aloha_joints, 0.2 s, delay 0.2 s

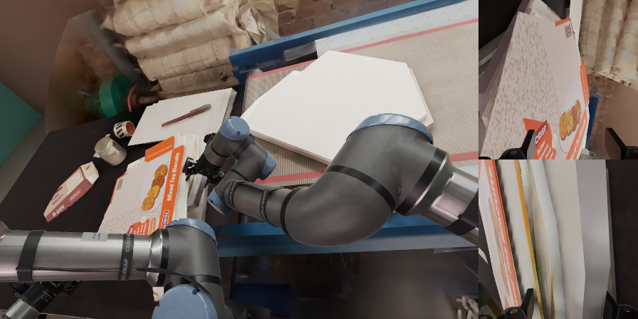R joints -25 -164 -45 -20 119 67, 425 581 177, -19 73 -66, 7 -66 -75, 65. L joints 27 -137 -88 -107 36 58, 92 905 210, 96 -10 -28, 29 12 95, 69. Camera -7 5 899, 53 44 -73, 26 -90 -35
[0.465, -2.392, -1.541, -1.860, 0.627, 1.010, 0.79, -0.442, -2.866, -0.779, -0.346, 2.075, 1.165, 0.74]

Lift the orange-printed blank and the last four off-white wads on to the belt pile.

[0.260, -2.662, -1.091, -1.879, 0.523, 0.888, 0.79, -0.442, -2.866, -0.779, -0.346, 2.075, 1.165, 0.30]
